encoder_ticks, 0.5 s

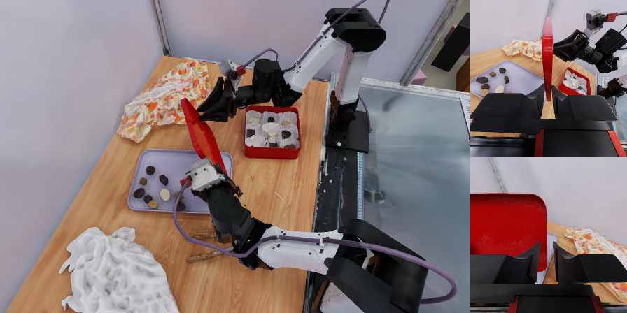R joints 24 95 38 63 -7 1, 422 -97 199, 85 51 10, 52 -86 -1, 28. L joints -18 86 34 51 41 -19, 338 71 196, 52 -86 0, -80 -49 35, 14. Camera 192 428 817, 14 -54 -83, -97 -24 -1
2316,3129,2475,2765,1964,2055,28,1845,3026,2435,2632,2519,1826,14

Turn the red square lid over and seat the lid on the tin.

2106,2921,2579,2270,1720,1934,28,1811,3010,2437,2599,2503,1913,0
